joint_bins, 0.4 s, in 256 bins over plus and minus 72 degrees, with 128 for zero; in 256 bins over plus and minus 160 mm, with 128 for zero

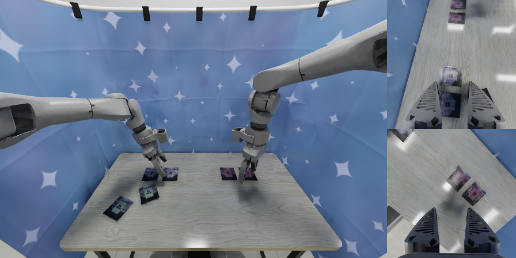R joints 51 -35 -137 -94 118 -65 -2, 323 -219 106, -3 -3 -100, 67 -74 0, 97. L joints -18 52 102 -90 -33 35 -58, 413 172 64, 3 -31 -95, -99 -10 0, 95. Base. Camera -120 23 597, 87 -1 -50, -1 -100 0

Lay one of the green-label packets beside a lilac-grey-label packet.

129 133 134 106 151 151 100 208 119 133 129 114 124 161 133 206 128 128 128
